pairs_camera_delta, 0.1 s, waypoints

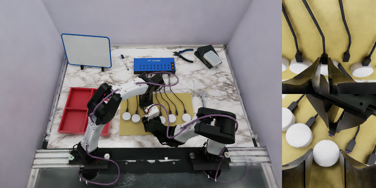R 36 140 989, -42 -49 76, 88 -43 21, 48. L 26 84 1015, -1 40 92, 100 -1 2, 11. Camera 962, 0 -49 -87

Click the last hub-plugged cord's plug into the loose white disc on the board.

R: position x=-7 y=-1 z=+0 rotation rx=+0.0 ry=-2.2 rz=-1.2 grip=-12 | L: position x=+0 y=+3 z=+10 rotation rx=-0.3 ry=-0.8 rz=+0.2 grip=-11
